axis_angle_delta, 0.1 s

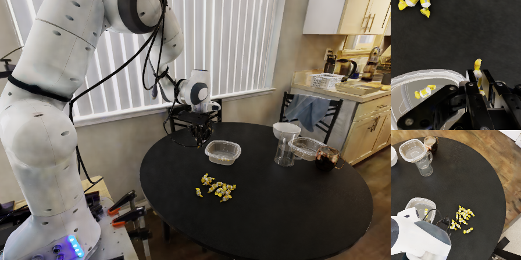R 577 209 115, 1 -1 -100, -42 91 -2, 14. Camera 51 -508 583, 52 75 -41, 82 -57 1

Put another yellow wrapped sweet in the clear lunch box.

position: 9.5 0.0 -2.5; rotation: -0.01 0.11 0.99 11.6; gripper: 0.0
